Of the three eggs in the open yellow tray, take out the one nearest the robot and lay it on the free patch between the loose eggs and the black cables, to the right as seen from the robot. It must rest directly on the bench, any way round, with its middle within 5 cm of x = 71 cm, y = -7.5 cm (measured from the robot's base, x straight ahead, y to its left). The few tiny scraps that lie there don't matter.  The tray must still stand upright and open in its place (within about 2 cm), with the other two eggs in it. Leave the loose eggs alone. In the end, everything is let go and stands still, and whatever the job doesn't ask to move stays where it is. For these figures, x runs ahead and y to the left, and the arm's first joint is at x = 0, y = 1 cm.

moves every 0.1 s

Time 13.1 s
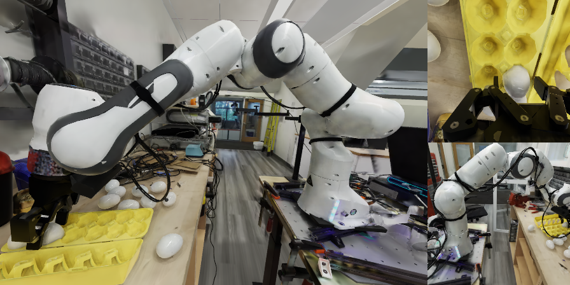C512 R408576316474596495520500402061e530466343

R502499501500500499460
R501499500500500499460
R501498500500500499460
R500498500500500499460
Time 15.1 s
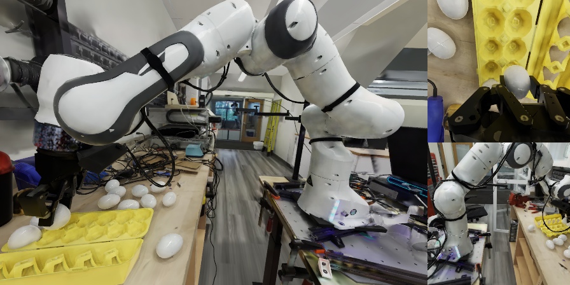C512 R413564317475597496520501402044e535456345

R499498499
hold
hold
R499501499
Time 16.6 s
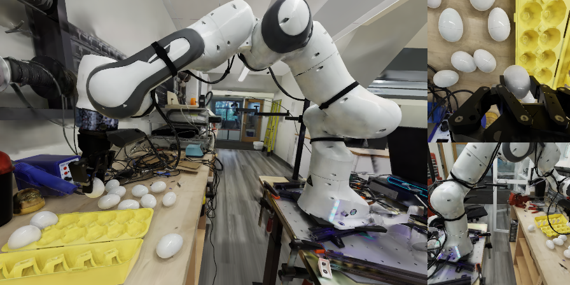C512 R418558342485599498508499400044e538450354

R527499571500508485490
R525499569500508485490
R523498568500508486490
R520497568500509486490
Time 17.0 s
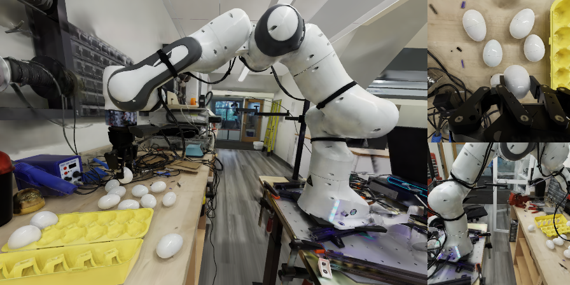C512 R426558364499600499497499400044e538449361

R518501567500509486490
R516505567500509486490
R509520553499505489490
R504535541499503493490
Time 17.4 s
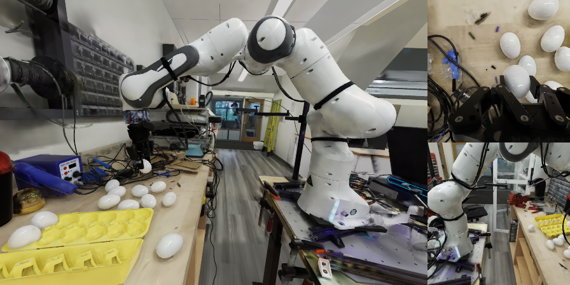C512 R434559384511599499487500401044e538451367

R498543522499500496490
R495544510
R491537502
R489530500
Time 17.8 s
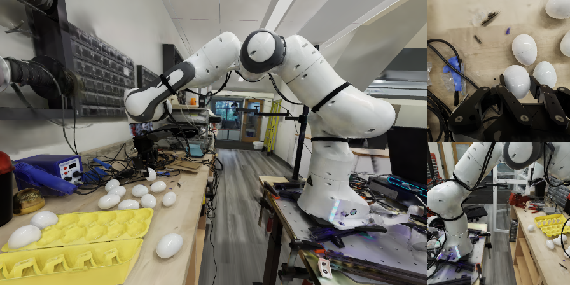C512 R436571388514599498486500401044e534456369

R488523500
R488518500
R489515500
R489513500
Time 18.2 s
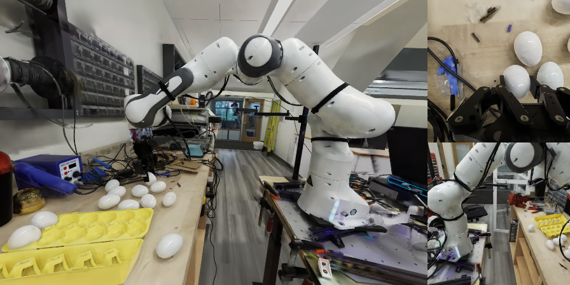C512 R435575389514599498486500401044e533459369

R490510500
R490508500
R490506499
R490505499
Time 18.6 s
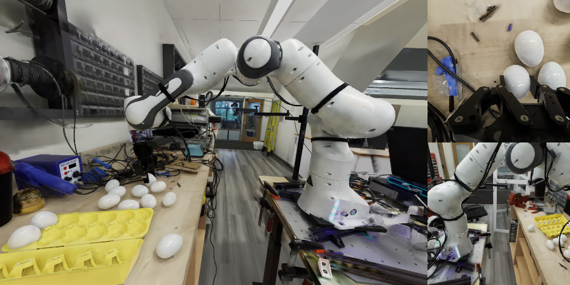C512 R435576389514599498486500401044e532460369

R490504499
R490505500
R492505500
R495504501
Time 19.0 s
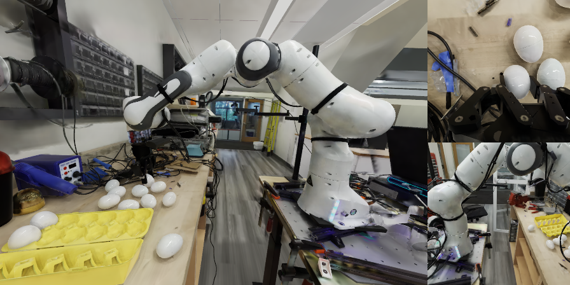C512 R433577388513599498487499401044e532461369

R498502502
hold
R501498501
R503497500
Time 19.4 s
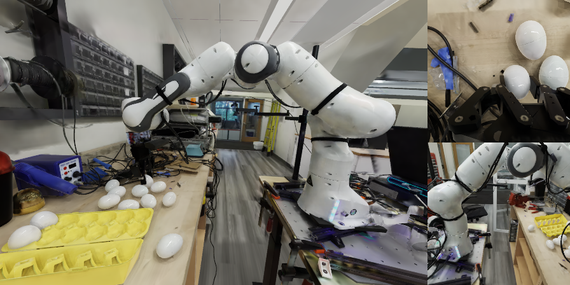C512 R432578389513599498488500401044e531463369

R503498500
R504498499
R503498499
R502498499
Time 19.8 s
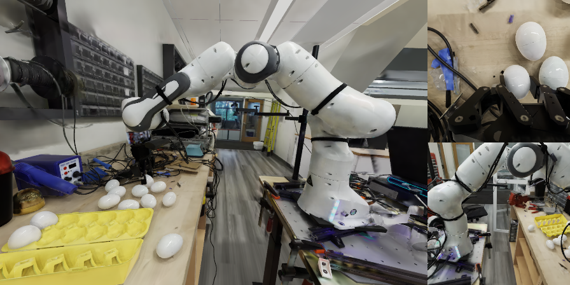C512 R432578389513599498488500401044e531463369

R502498499
R502498499
R501498500
R501498500
R501498500
R501498500
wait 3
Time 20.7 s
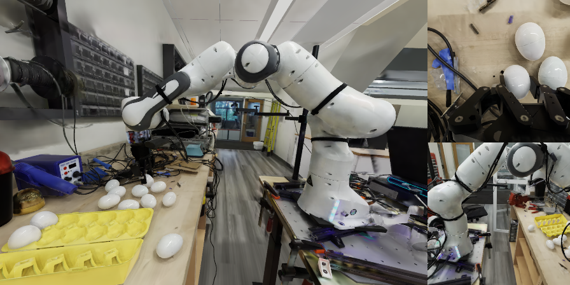C512 R432577389514599498488500401044e531462369

hold
R502501500500500500518
R502501500500500500518
R502501500500500500518
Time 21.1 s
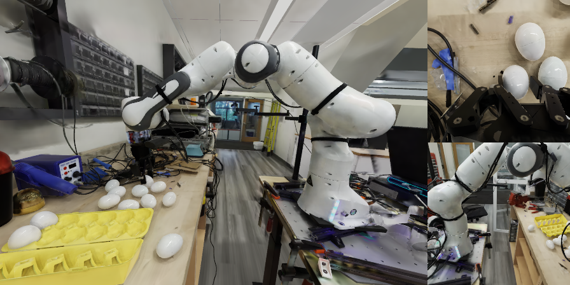C512 R432577389514599498488500401054e531462369

R501500500500500500512
hold
hold
R500492500
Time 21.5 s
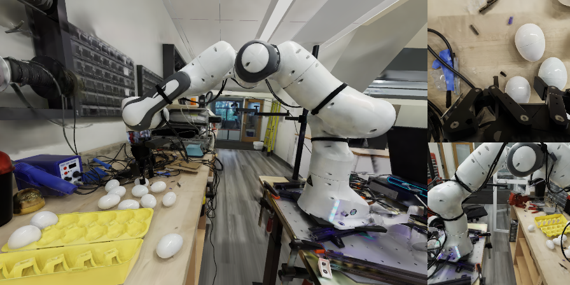C512 R433577388514599498488500401062e531462369

R500485500
R500472500
R501463500
R502456500
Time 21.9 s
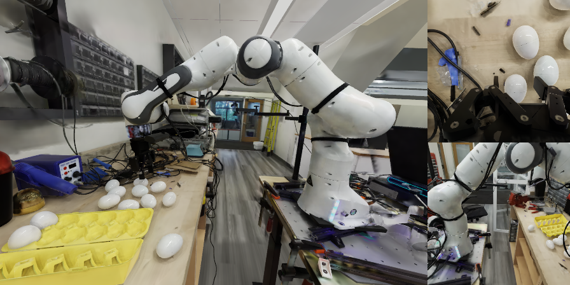C512 R432570388513599498488500401062e533459368

R502454500
R502460501
R502466501
R502481501
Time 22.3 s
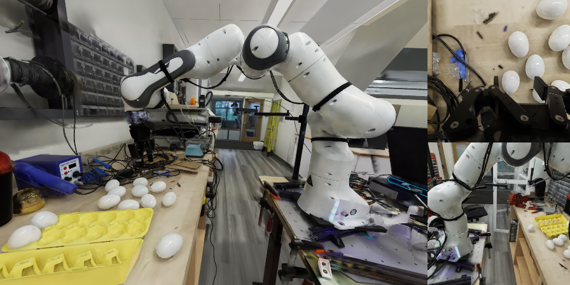C512 R433557388513599498487499401062e536454368

R501492501
hold
R500503502
R500503502
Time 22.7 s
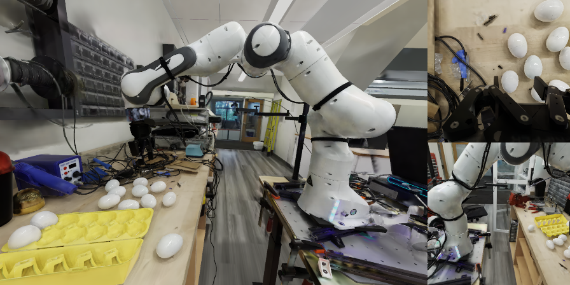C512 R433556388513599497487499401062e537453368

R499503502
R498502502
R498502502
R498502502
R498502502
R498502501
R498502501
R498501501
R497501501
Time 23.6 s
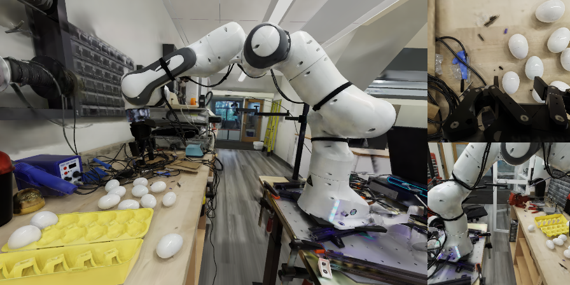C512 R433556388514599498488500401062e536453368

R497500501
R497500500
hold
hold
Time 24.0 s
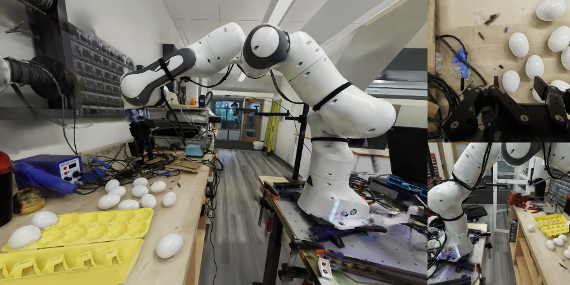C512 R433556388513599498488500401062e536453368

hold
hold
hold
hold
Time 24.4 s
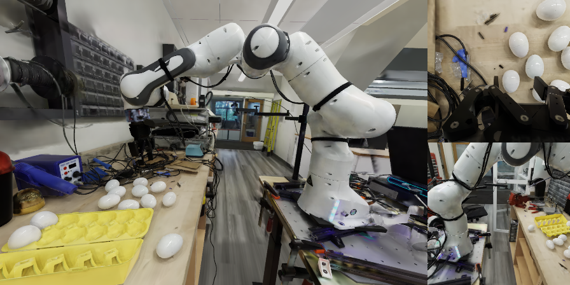C512 R433556388514599498488500401062e536453368

hold
hold
hold
hold
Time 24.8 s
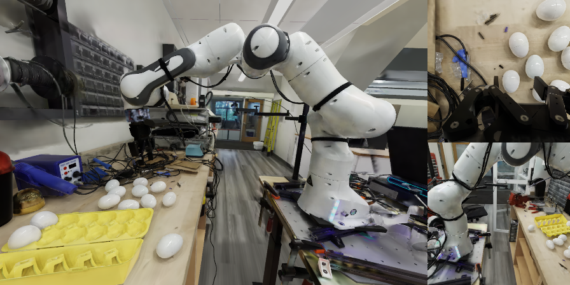C512 R433556388514599498488500401062e536453368

hold
hold
hold
hold
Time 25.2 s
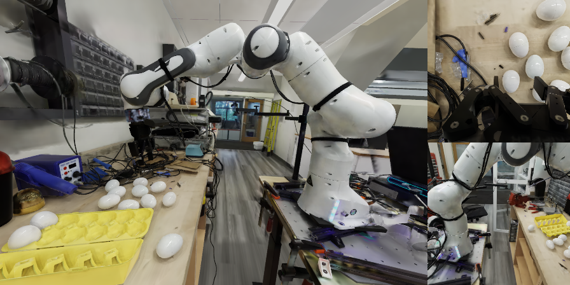C512 R433556388514599498488500401062e536453368

done
